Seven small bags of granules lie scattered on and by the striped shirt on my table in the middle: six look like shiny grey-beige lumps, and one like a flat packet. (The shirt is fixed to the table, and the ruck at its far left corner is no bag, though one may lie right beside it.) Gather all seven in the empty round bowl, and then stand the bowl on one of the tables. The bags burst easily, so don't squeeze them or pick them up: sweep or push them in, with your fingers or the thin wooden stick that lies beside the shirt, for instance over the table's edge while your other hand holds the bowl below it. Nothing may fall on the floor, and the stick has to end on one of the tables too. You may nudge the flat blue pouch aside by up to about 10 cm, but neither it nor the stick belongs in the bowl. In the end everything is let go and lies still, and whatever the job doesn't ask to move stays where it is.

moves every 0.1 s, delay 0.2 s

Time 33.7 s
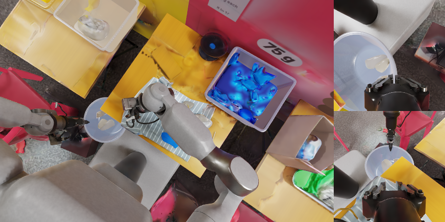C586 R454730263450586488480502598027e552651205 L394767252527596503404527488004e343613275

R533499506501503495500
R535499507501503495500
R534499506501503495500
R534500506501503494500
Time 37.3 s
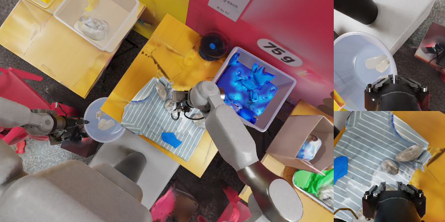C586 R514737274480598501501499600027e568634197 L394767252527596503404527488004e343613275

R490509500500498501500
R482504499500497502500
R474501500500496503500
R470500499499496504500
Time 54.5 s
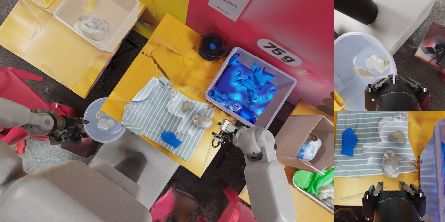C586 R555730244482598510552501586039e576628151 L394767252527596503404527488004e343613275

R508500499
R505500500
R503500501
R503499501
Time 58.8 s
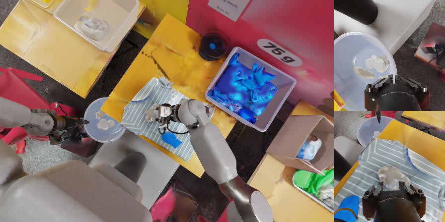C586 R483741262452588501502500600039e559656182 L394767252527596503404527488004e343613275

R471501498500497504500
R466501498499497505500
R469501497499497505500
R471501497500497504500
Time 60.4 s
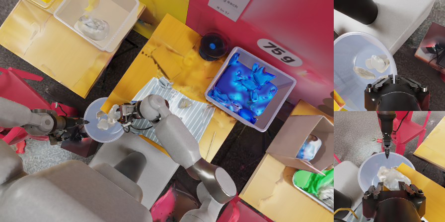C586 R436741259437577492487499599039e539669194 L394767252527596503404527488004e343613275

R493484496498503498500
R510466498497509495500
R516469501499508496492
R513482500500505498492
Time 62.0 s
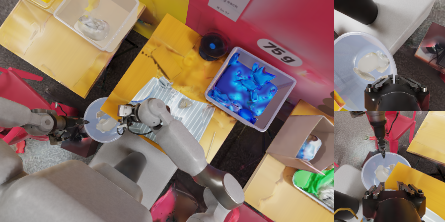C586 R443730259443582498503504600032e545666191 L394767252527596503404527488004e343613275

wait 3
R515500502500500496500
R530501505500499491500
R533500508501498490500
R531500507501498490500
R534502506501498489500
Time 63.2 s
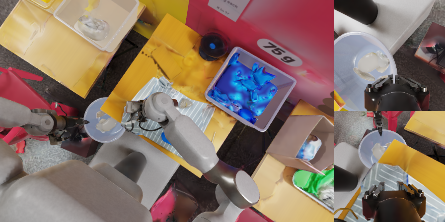C586 R465730263463593499501502600032e553655197 L394767252527596503404527488004e343613275

R536501509501498489500
R524502505501500493500
R523502504501499493500e509482508
R531502505501498490500e511477511
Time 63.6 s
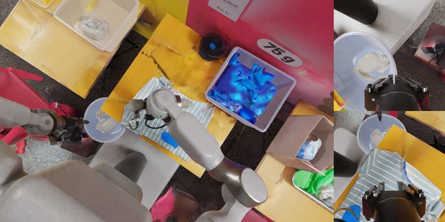C586 R475730265474597498498501600032e556650199 L394767252527596503404527488004e343613275

R538500509501498489500
R524501505500499493500
R524502505500499493500
R531502505501499490500
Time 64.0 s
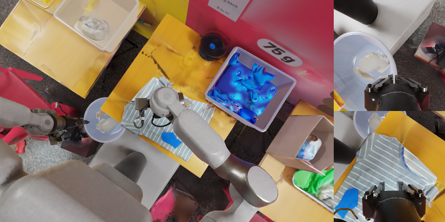C586 R488730267487599499496500600032e560642203 L394767252527596503404527488004e343613275

R537501508501499489500e507477510
R523501504500499493500e506481509
R525501506501499492500
R530502505501498491500
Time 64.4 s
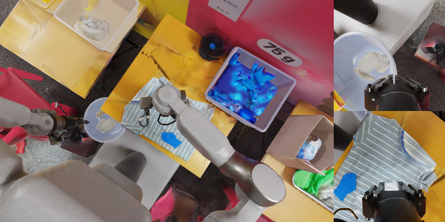C586 R498731269499600500494500600032e561637205 L394767252527596503404527488004e343613275

R536501507501498489500
R524501505500499493500
R523501505500499493500
R531501506501498490500e502482509
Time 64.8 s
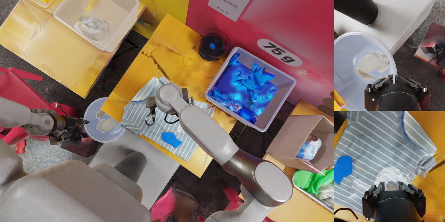C586 R511731272512599502492499600032e563631208 L394767252527596503404527488004e343613275

R534501506501498490500e502481510
R523500505500499493500
R519500505500499494500
R519500505501499494500
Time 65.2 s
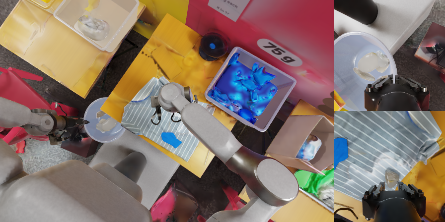C586 R522731274524597503490500599032e563626210 L394767252527596503404527488004e343613275

R518501504501499495500
R514501502500500496500
R513501503500500496500
R510500503500500497500
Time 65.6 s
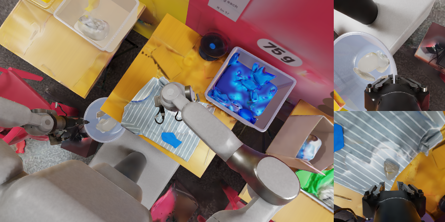C586 R528731275530595504488499599032e563624211 L394767252527596503404527488004e343613275

R508500502500500497500e499492505
R508500502e499491505
R508500503500499498500
R508500502500499497500
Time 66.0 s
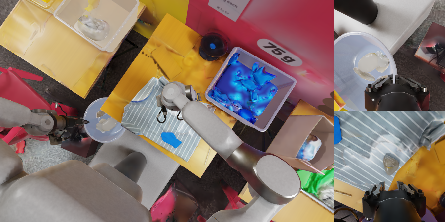C586 R532731275534594504488500599032e563623213 L394767252527596503404527488004e343613275

R506500502
R502500501
R502500501
hold
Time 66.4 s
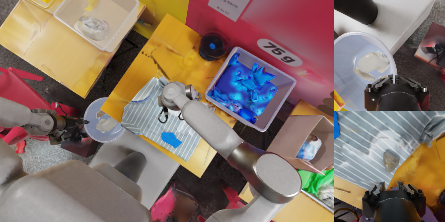C586 R534731276536593505487500599032e563621214 L394767252527596503404527488004e343613275

hold
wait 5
R501514501
R503527501
R503528497
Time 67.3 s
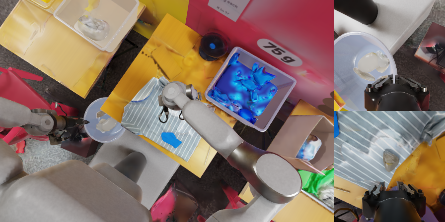C586 R535733277537593505487499599032e562622214 L394767252527596503404527488004e343613275

R503519498
R493509499
R483505497500501501500
R473502496499500508500e500512493
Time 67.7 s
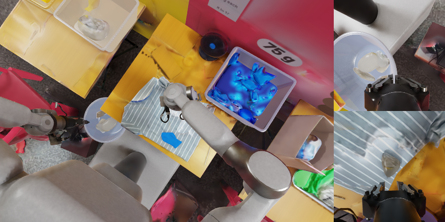C586 R535740277537593505487500599032e561627213 L394767252527596503404527488004e343613275

R468502495498500514500e505514485
R467501495498501517500
R462501496499501518500
R477500498500501510500
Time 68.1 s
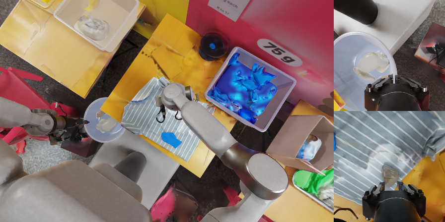C586 R523742275521598502488501599032e561631211 L394767252527596503404527488004e343613275

R477500497499500510500
R467500496498500515500
R478501497499501510500
R479501497499501508500
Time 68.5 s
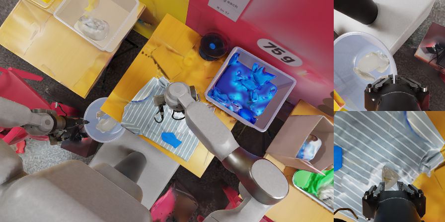C586 R511742274502600500488500599032e562635207 L394767252527596503404527488004e343613275

R469500496499500511500
R473500497499500509500
R473500496499500509500
R466499497499500512500
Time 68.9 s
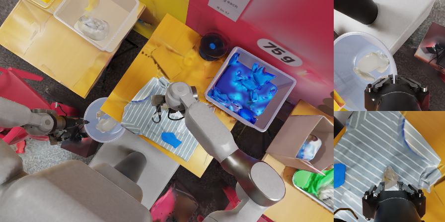C586 R502742272491600499488500599032e561638205 L394767252527596503404527488004e343613275

R471500497499500510500
R472500497499500509500
R466500497499499511500
R472500497499499509500
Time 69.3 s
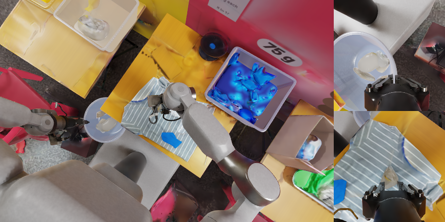C586 R490742271477597497488500599032e560642204 L394767252527596503404527488004e343613275

R473500496499500507500
R467500496499499507500
R470500495499498506500
R472500497499499506500e489515499
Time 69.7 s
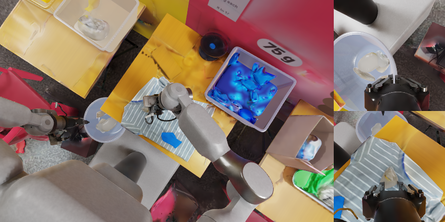C586 R478742269465594495486500599032e557646203 L394767252527596503404527488004e343613275

R468500497499499507500e487517499
R471500494499499506500
R472500495499499506500
R467499495499498507500
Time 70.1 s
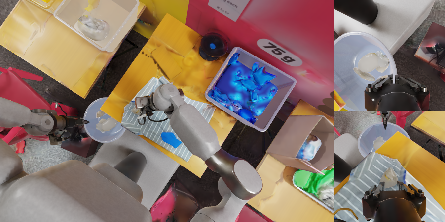C586 R465742267457590493484500599032e552652204 L394767252527596503404527488004e343613275

R474500496499498505500
R477500496499499504500
R471500495499499506500
R466500493499498507500
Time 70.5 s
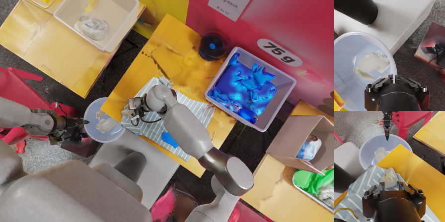C586 R454742266450586490481500598032e547656205 L394767252527596503404527488004e343613275

R470501494498498506500
R472501494498498506500
R473502494499498505500
R476502494499498505500
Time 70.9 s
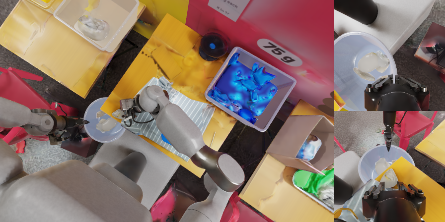C586 R440741263443581487477500597032e542659207 L394767252527596503404527488004e343613275

R476501493499498505500
R478502494498499504500
R477501493498498504500
R491484496499499503500e498504497
